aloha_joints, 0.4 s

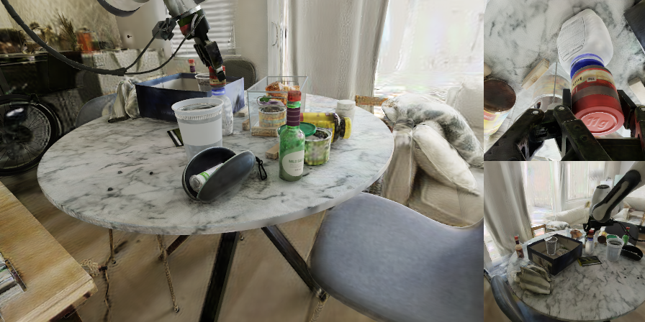R joints -6 16 -6 -123 -15 159 30, 638 -137 169, 31 -18 -93, 49 87 -1, 45. Camera 93 -643 277, 69 56 -46, 61 -79 -6
[-0.107, 0.275, -0.097, -2.146, -0.257, 2.771, 0.530, 0.53]

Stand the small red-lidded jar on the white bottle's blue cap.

[-0.112, 0.275, -0.101, -2.176, -0.268, 2.827, 0.524, 0.06]
